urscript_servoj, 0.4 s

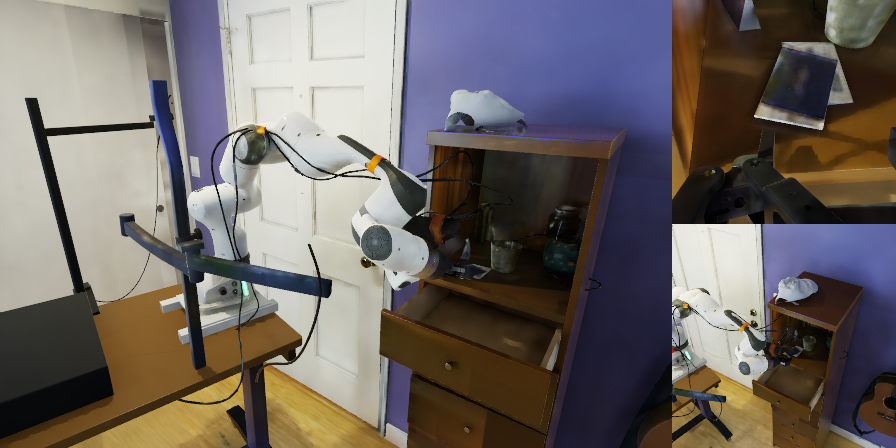R joints -79 36 -2 -87 70 108 54, 674 321 -348, -6 88 -46, 98 13 13, 70. Camera 1202 -466 77, -75 58 -31, 61 79 0
servoj([-1.3852, 0.6369, -0.0359, -1.5145, 1.2152, 1.8843, 0.9432])
rq_move(52)

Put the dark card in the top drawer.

servoj([-1.3925, 0.7052, -0.0158, -1.4314, 1.2135, 1.7934, 1.0460])
rq_move(54)
